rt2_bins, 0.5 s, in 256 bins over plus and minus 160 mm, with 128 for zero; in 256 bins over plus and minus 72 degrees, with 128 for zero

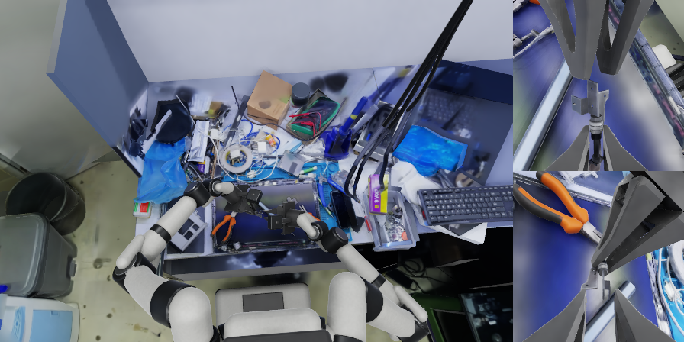R 366 -20 104, 31 79 -52, 90 -7 43, 19. L 386 27 81, -38 -59 -71, -89 43 13, 9. Camera 53 25 1246, 38 -2 -92, -6 -100 -1

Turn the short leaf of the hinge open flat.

0 131 131 126 128 128 128 214 128 128 128 128 128 128 255
